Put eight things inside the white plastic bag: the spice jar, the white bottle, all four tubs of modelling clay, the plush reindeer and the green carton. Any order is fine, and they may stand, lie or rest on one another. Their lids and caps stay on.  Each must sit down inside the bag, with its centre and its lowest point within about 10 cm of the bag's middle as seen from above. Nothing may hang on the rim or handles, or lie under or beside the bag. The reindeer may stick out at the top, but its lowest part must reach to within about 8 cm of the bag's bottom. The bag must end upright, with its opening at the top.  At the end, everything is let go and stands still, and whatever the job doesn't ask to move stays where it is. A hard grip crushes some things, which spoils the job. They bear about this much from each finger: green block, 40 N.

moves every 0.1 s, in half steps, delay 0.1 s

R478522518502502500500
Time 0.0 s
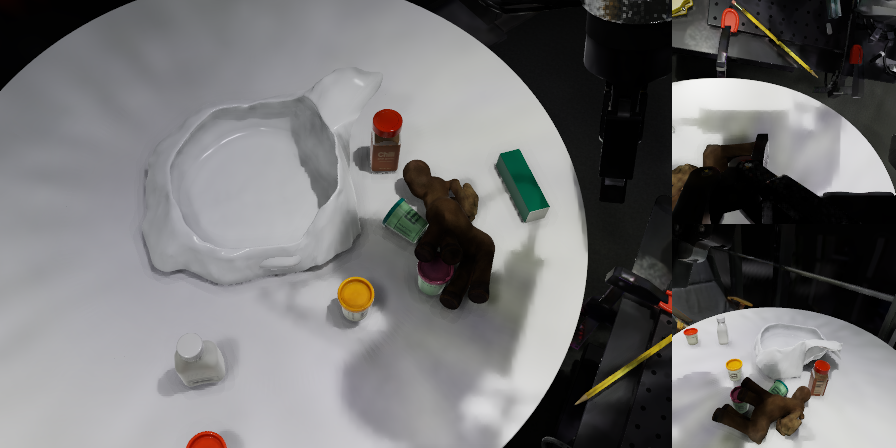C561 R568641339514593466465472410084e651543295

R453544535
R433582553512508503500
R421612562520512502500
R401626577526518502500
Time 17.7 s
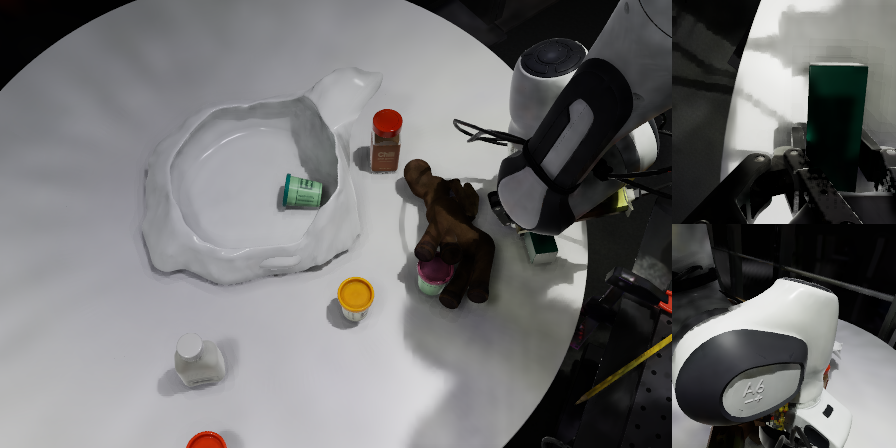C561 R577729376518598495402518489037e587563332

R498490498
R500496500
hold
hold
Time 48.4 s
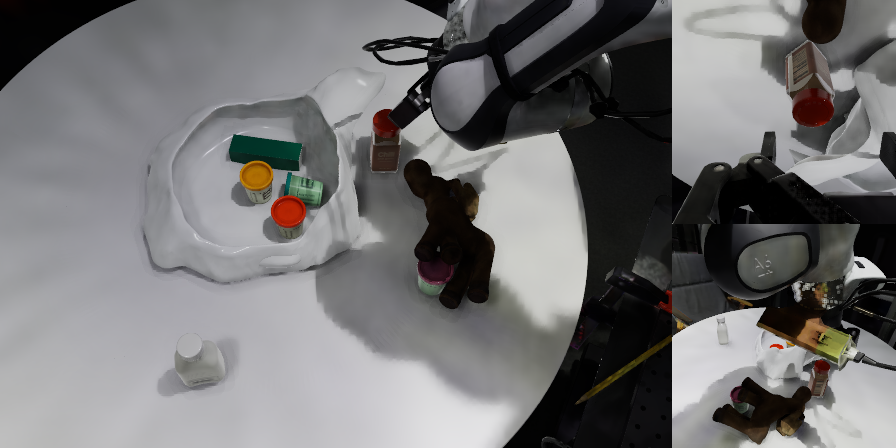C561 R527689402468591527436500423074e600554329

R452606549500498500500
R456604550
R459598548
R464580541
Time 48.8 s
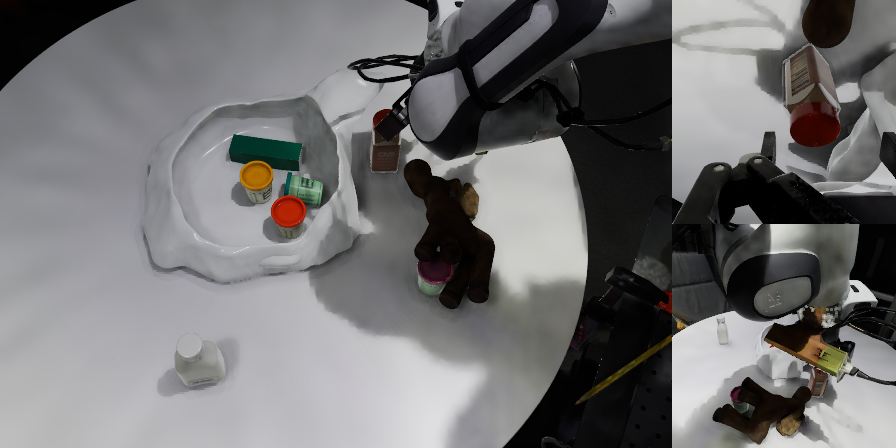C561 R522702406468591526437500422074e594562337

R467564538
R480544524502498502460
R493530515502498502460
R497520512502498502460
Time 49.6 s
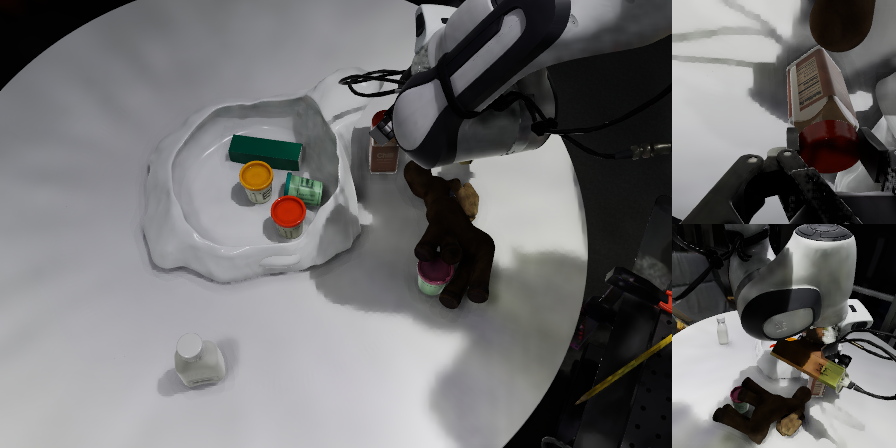C561 R520708408467591526437499422044e591568343

R496516509502498500460
R496516507
R496516507
R497516505
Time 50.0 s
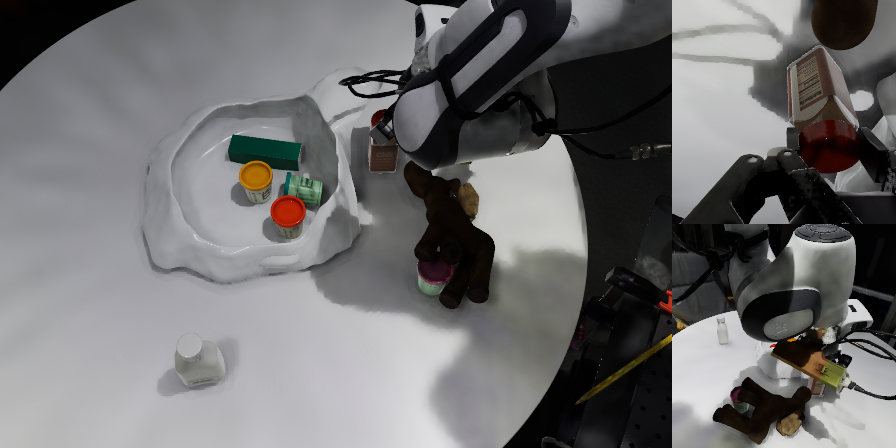C561 R520708408467591526438500422044e591568343

R499516506
R499516506
R509484496
R521454486
R531400480
R538348476
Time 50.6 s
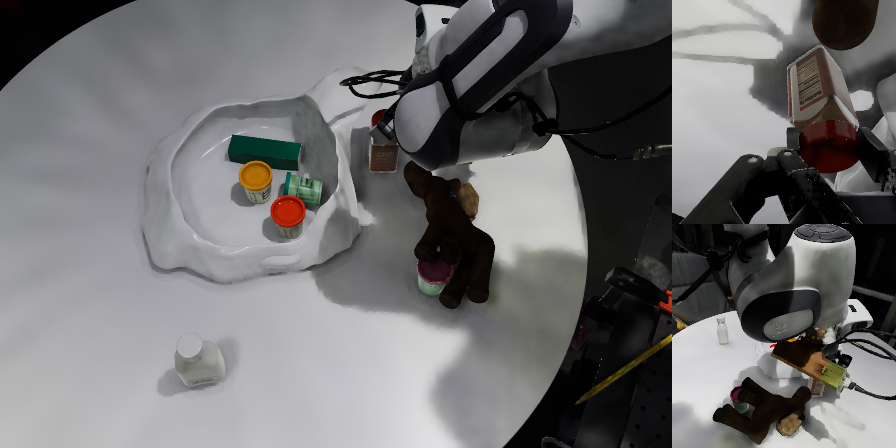C561 R521707408467590527438500422044e593565340

R539304470498504500490
R538280459496506499490
R505276450494512501490
R475284445493520503490
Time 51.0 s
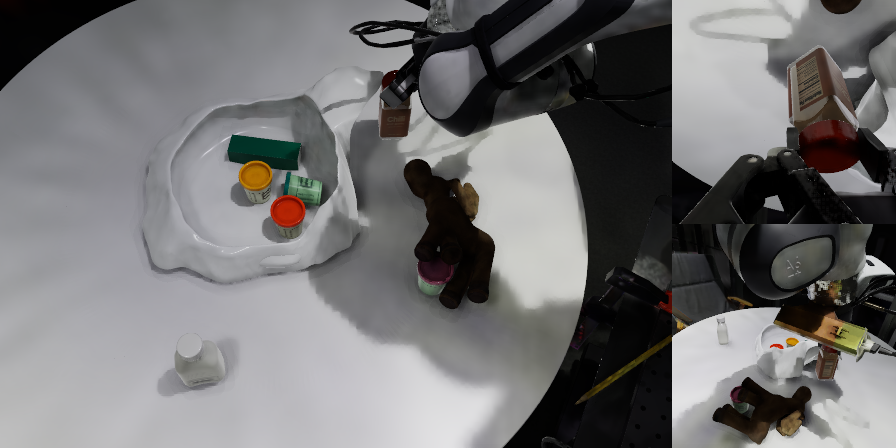C561 R522680408467590529438503422044e601554327

R435314443491524502490
R408342445492528500490
R373380456494528501490
R345408470496530499490
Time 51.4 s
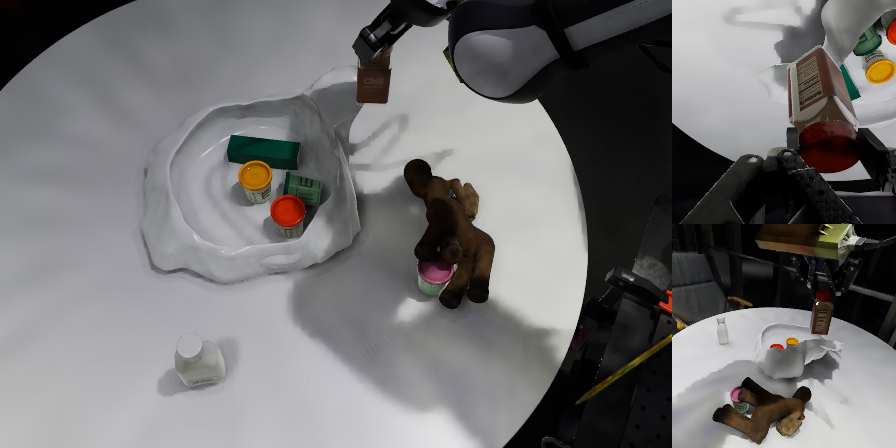C561 R509655399468590530431500428044e608547316

R329444479497530497490
R317472486497530495490
R309506495499530496490
R305530500501530496490
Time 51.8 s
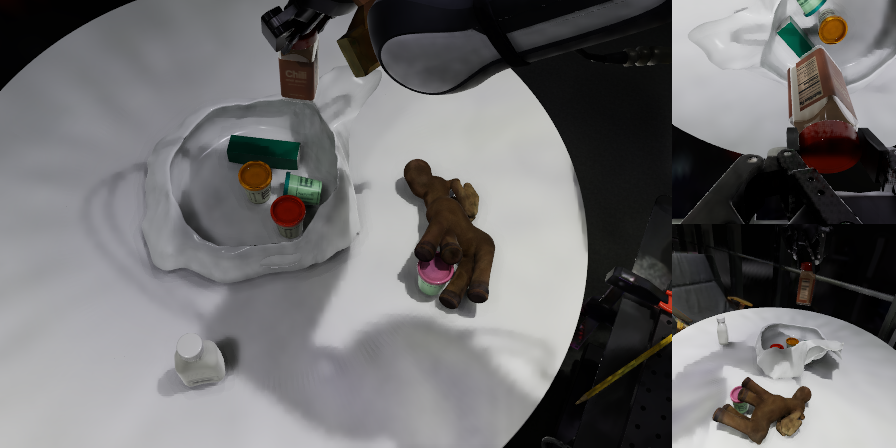C561 R484648393471590532423498436044e597552316

R316566509501530496490
R327590515503530497490
R359618528503528497490
R385638540503526497490
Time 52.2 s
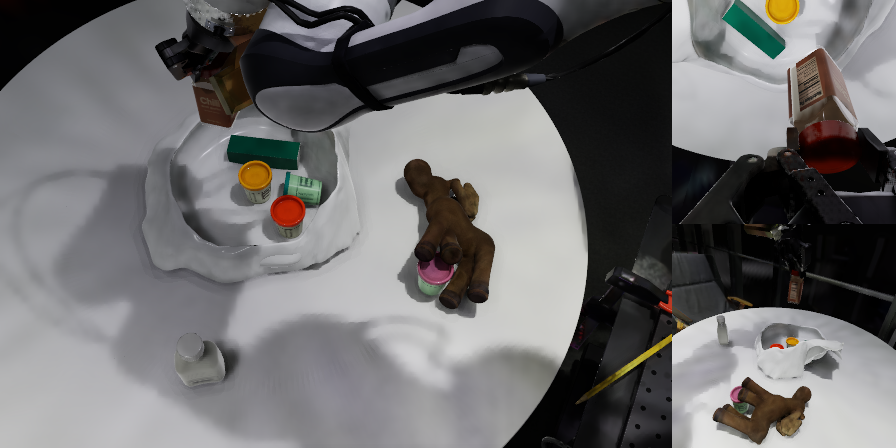C561 R460662391475591534416498445044e578566319

R437642544503520497490
R477638540505514497490
R487618540504510501490
R484600544503508503490
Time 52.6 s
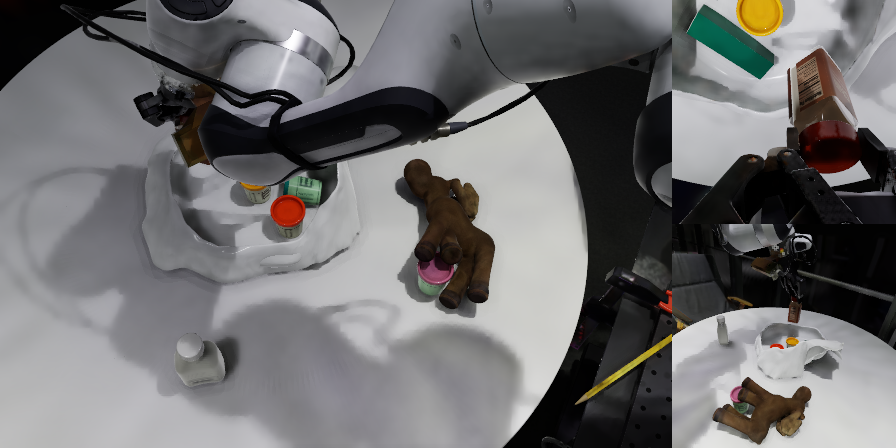C561 R455687395480591536413501450044e565583323

R483582539503506503490
R484572535503506505490
R485560530501506504490
R487550524501506504490
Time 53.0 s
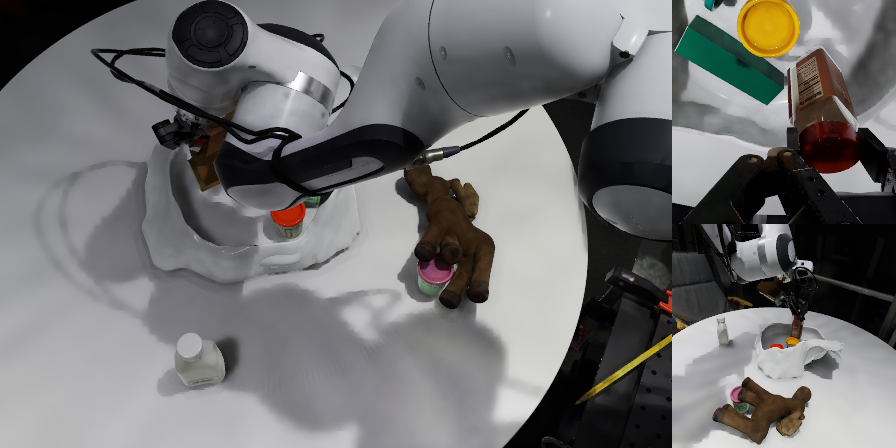C561 R456703399481591536413502451044e561592326

R488530518501506504490
R492514510501506504490
R495502505501506504490
R504508499499506504490
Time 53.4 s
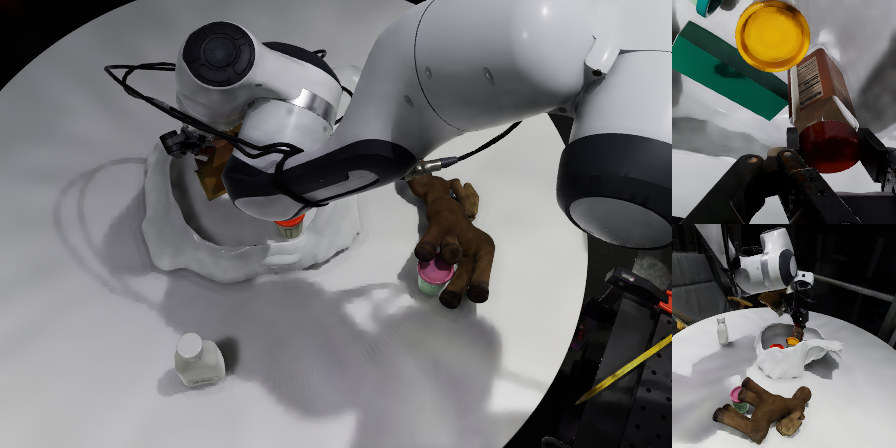C561 R456708401480591537413501451044e560597327

R504508499500506502490
R506506499
R506506499
R506506499
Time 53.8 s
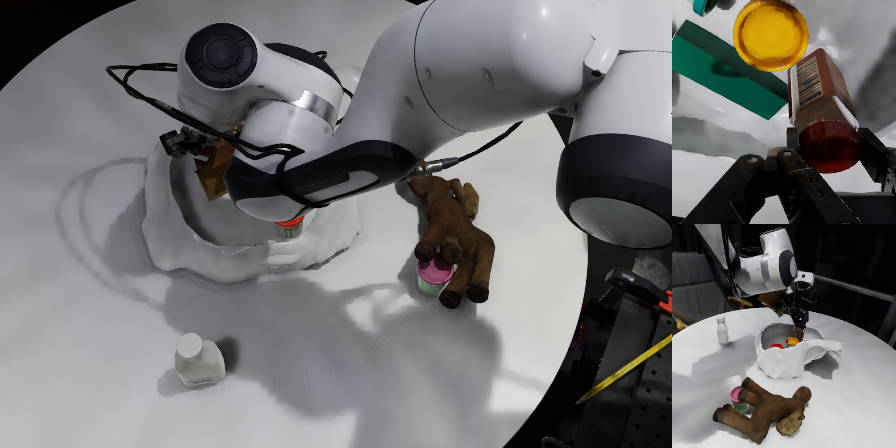C561 R455708401480591537413500451044e560597327

R506506499
R506506499
R507506497
R507506497
R505506497
R505506497
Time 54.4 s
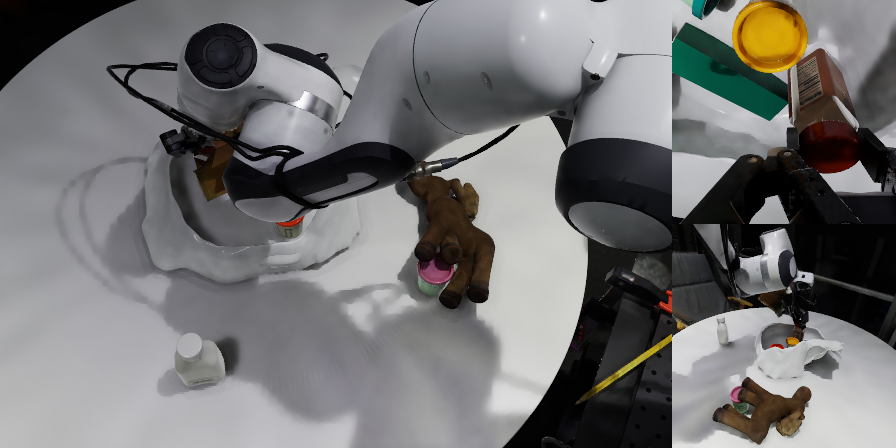C561 R456708401480591537412500453044e560597327

R505506497
R505506497
R505506497
R505504497500500500524
R505504497500500500524
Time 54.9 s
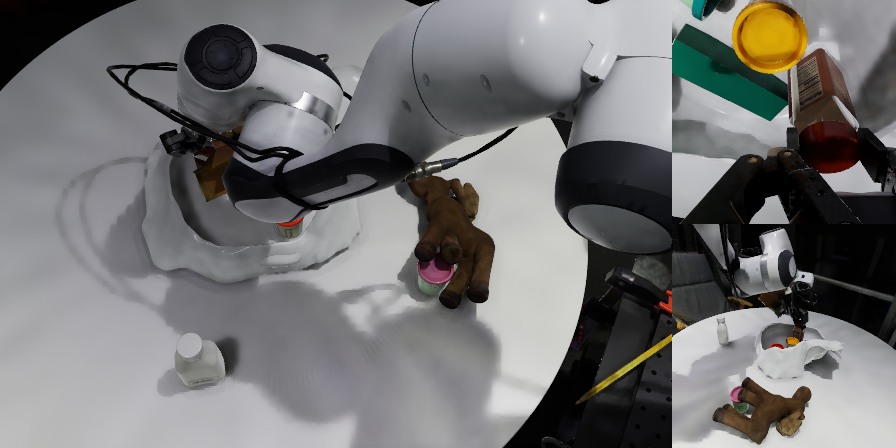C561 R456708401480590538412500453044e560597326

R505502497500500500524
R500496500500498500518
R509458486500498502509
R521426472
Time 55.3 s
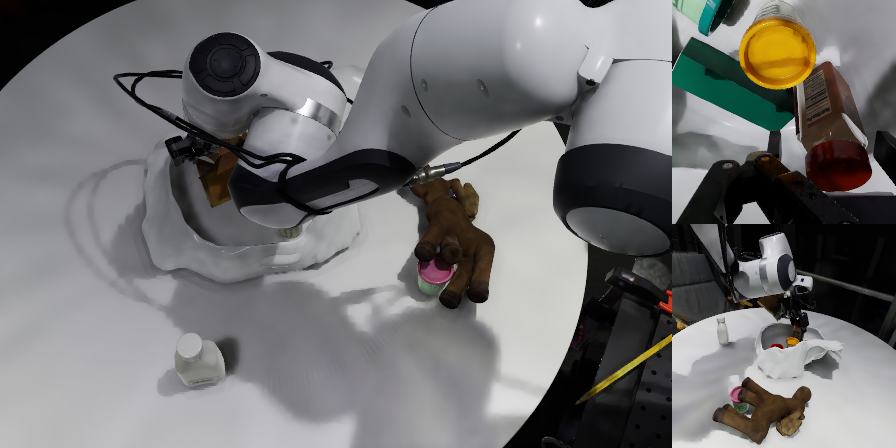C561 R458711400481591537412501453068e560595325

R556402441496508499500
R593386414491518496500
R628392391483532494500
R656406377475542491500
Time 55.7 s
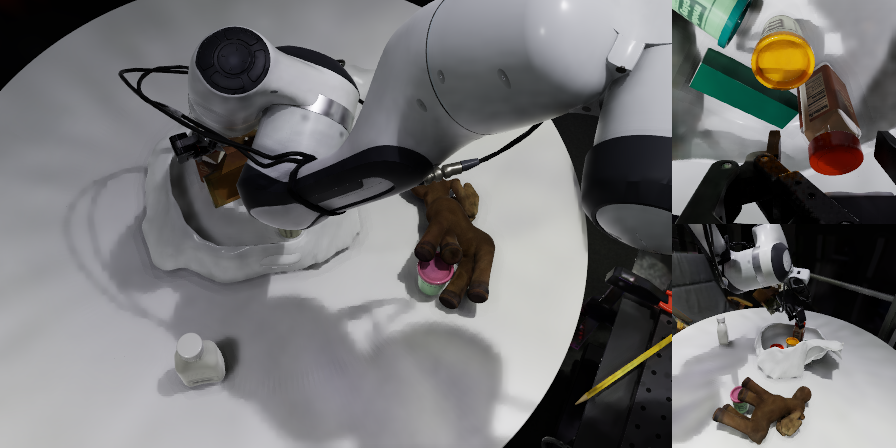C561 R464701393483591537408499460068e564585320

R678426369472548490500
R685438367470550489500
R685450367467550493500
R683456366466550495500
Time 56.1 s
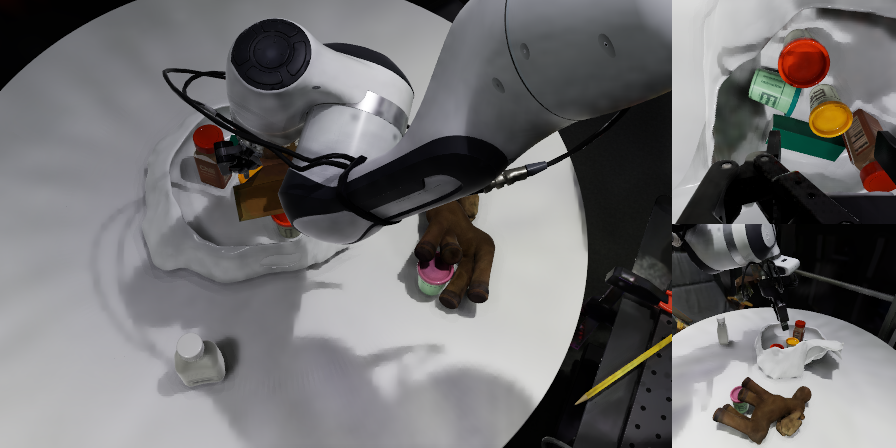C561 R487696377495596528401500485068e574567312

R678462371468550497500
R671466374467550499500
R662472378469550501500
R653478380471546504500
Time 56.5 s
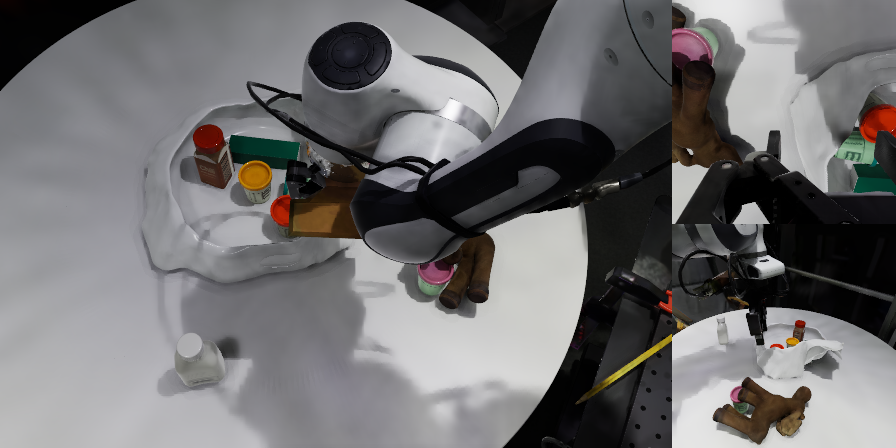C561 R511696362502599514401500513068e587556309

R634486392474538507500
R615492404477532509500
R579504429486520509500
R550514448492512508500
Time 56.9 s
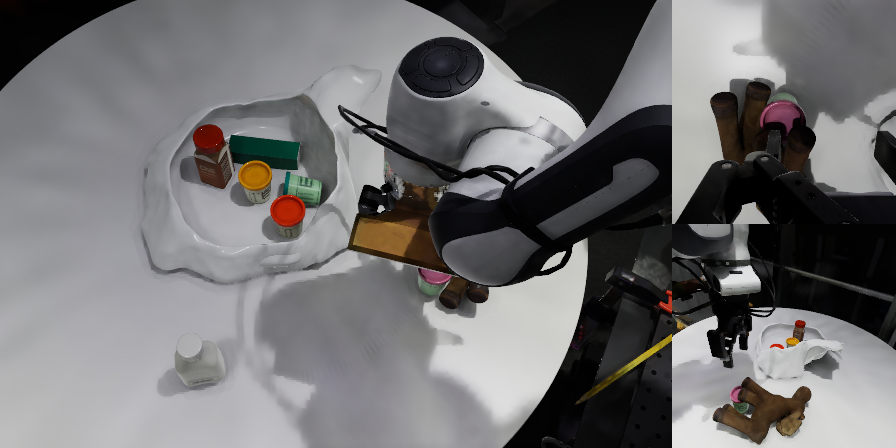C561 R531699349503600502405503532068e597550309

R522506466496504507500
R501496476497500505500
R489486483499498506500
R482482488499498506500
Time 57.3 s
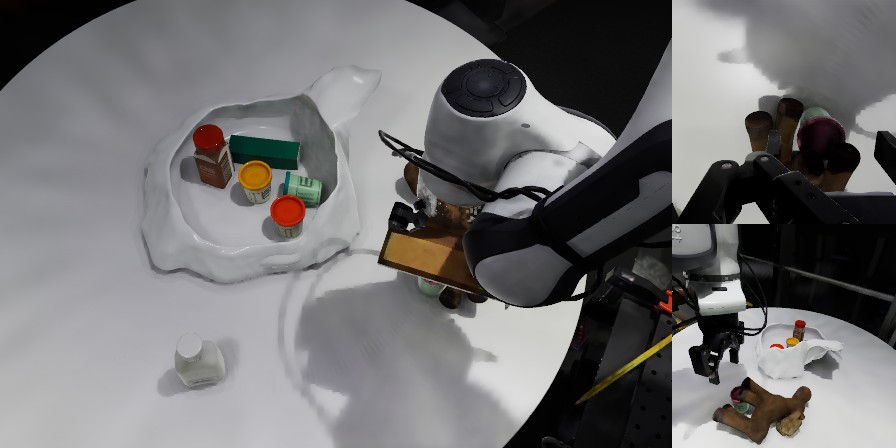C561 R535702346503600501406502535068e599549309

R482482490499498506500
R484482488499496506500
R486482491
R491484494
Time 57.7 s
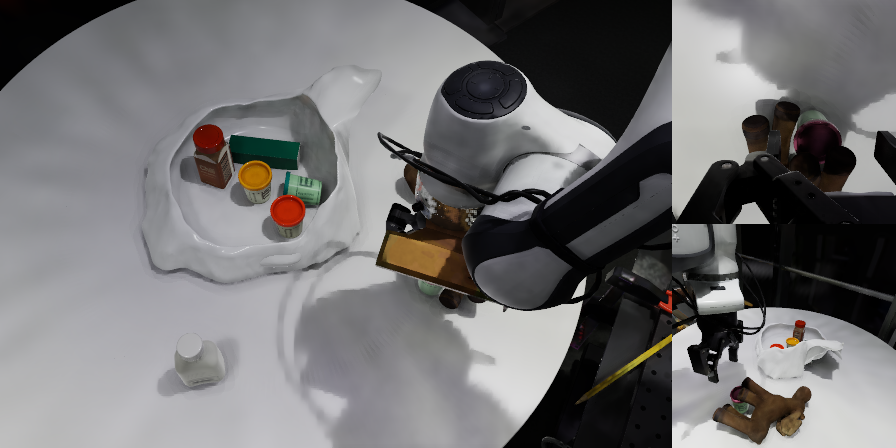C561 R534701345501600501406501534068e599548308

R496488499
R502494500
R506500501
R508502502
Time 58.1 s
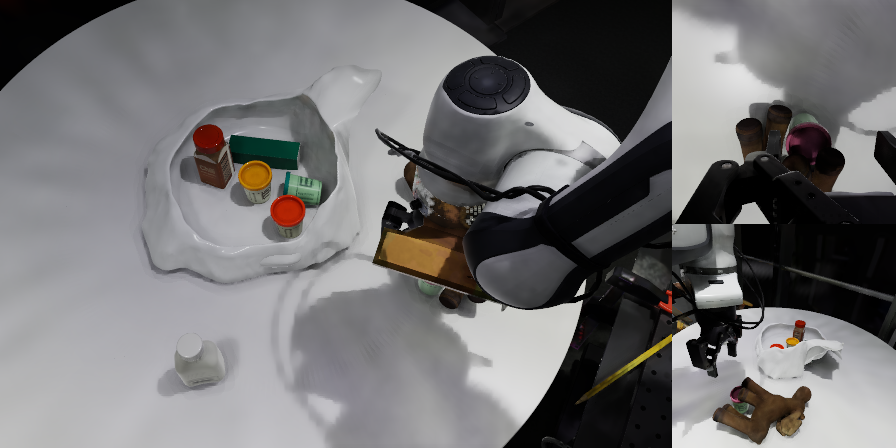C561 R532699345499600500406499534068e601548308

R506502501
hold
hold
hold
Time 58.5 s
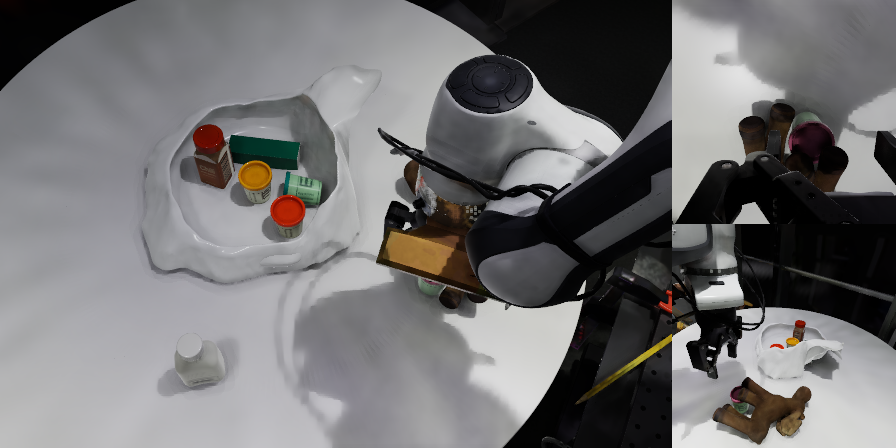C561 R533700345500600500406500534068e601548309

hold
R493530505
R488560510
R489582514
R489598524
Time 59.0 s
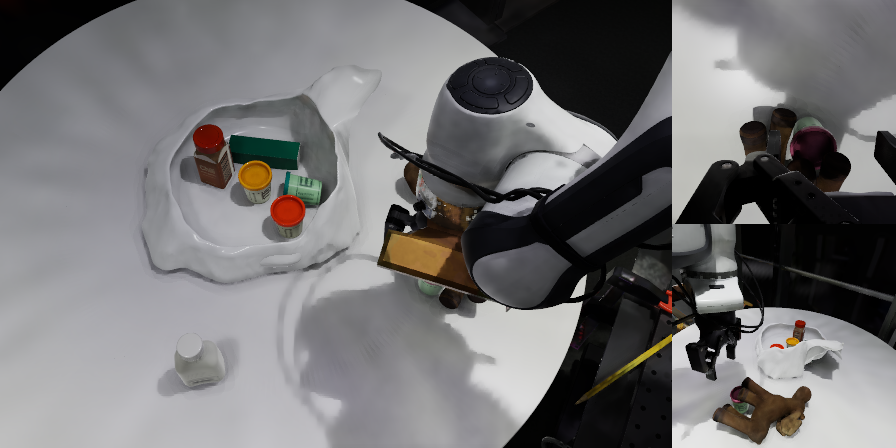C561 R533703344499600498406500533068e598550309

R491598531
R492594537
R493582541
R494570544
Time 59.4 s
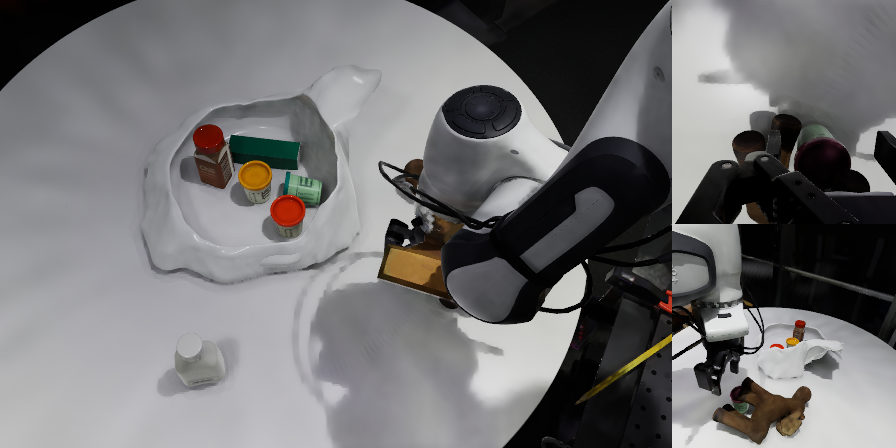C561 R534714347500600498406501533068e589555312

R494558546
R496548544
R495540540
R496536536
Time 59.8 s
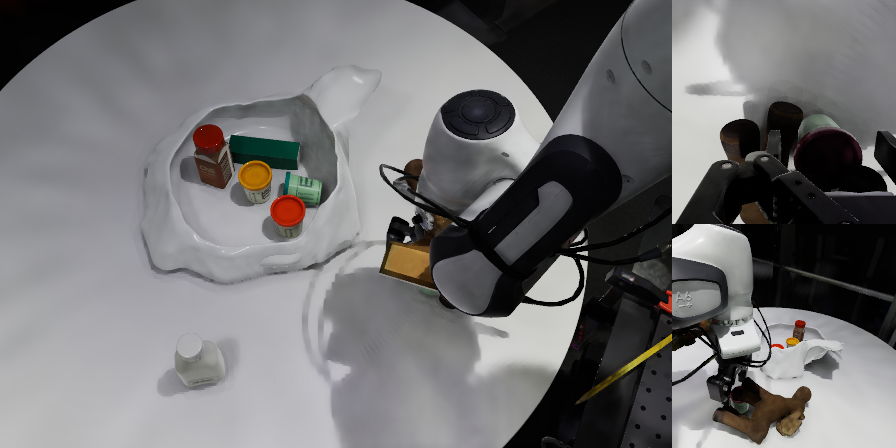C561 R536719352500600499406501533068e584559315

R499528522
R502524511
R499520504504502501460
R497518503504502501460
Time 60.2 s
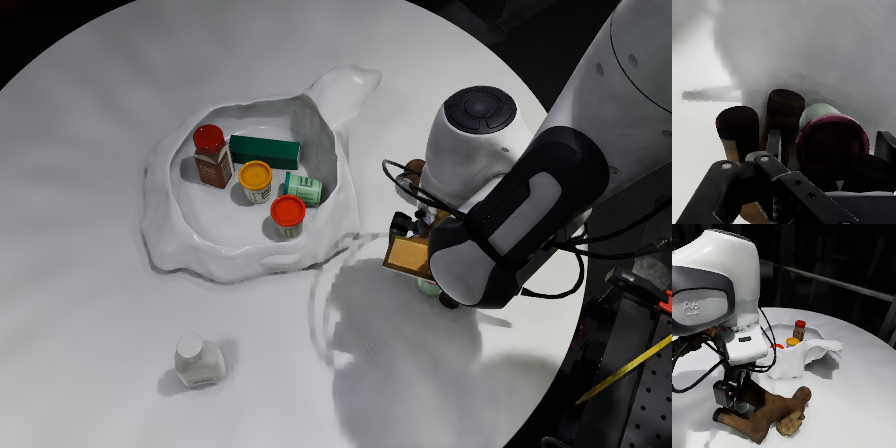C561 R537721353500600498406501533066e583560317

R499516506504500501460
R499516506504500501460
R501518506504500499460
R501518506504500499460
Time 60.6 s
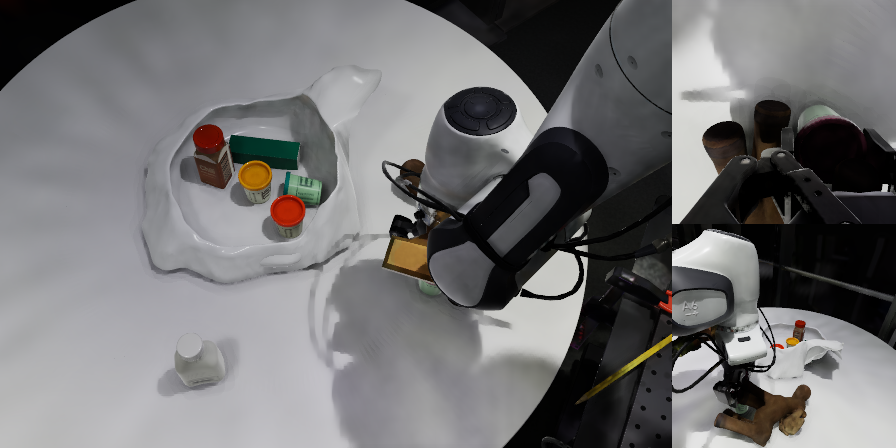C561 R536721353500600499406500533051e583560317

R501518506504500499460
R501518504
R501518504
R501518504
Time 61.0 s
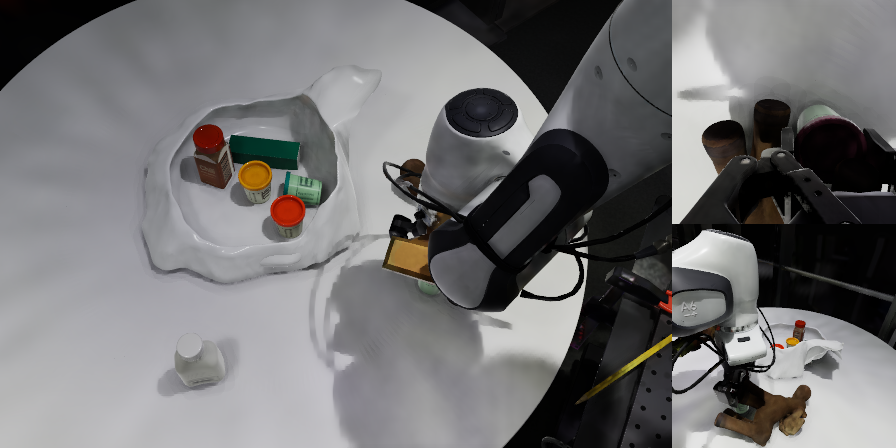C561 R536721354499600499406500533051e583560317

R501518504
R501516504
R501516504
R501516504
R501516504
R501516504
R503516505
R501516504
R502516502
R505508489
R508500473
R500494453
R494490433
R490466426
